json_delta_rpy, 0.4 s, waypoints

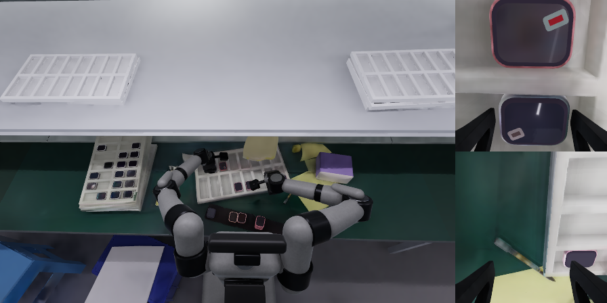R 361 -163 114, 3 -16 -99, 98 18 1, 58. L 519 156 22, 2 -17 -99, -98 -17 1, 59. Camera -109 26 1220, 52 3 -85, 2 -100 -3

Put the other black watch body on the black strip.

{"right": {"position": {"x": -1.4, "y": 0.0, "z": 0.1}, "rotation": {"roll": 0.2, "pitch": 0.2, "yaw": 0.0}, "grip": 0.66}, "left": {"position": {"x": 0.0, "y": -0.1, "z": 0.2}, "grip": 0.63}}
